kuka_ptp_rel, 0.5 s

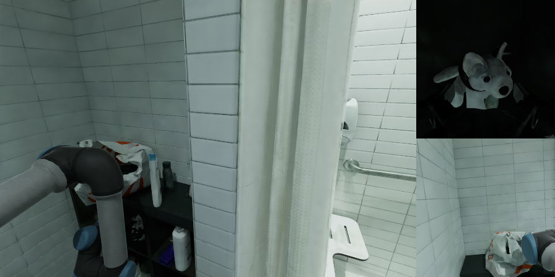R joints -181 -4 101 -244 -100 17, 641 80 92, 83 -19 -53, -31 -94 -16, 85. Camera -71 -427 798, 93 19 -31, 19 -98 -2

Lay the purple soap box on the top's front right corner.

PTP_REL {A1 1.94, A2 1.30, A3 5.25, A4 -7.65, A5 -2.31, A6 0.67}
GRIP(84.7)
